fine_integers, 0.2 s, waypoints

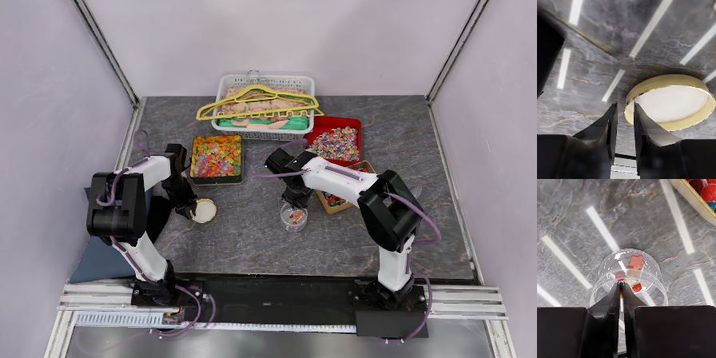R 261 -55 64, 27 -10 -96, -47 -88 -4, 2. L 250 281 19, 0 0 -100, 45 -89 -1, 15. Camera -182 -24 989, 50 5 -87, 3 -100 -4
26101,-5502,6375,29810,-7553,4557,237,24990,28107,1923,-30520,-7241,49,1536

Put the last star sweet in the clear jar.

25026,-5528,4918,29689,-7456,3881,0,24930,28093,1902,-30469,-7238,26,1526
